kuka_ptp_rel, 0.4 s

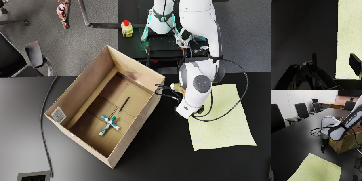R joints 6 35 2 -112 2 147 5, 605 87 101, -2 2 -100, -3 100 2, 60. Camera 1000 -174 1149, -46 0 -89, 2 100 -1

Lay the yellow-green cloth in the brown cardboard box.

PTP_REL {A1 1.51, A2 4.26, A3 -0.02, A4 0.50, A5 -0.11, A6 3.52, A7 0.60}
GRIP(60.4)
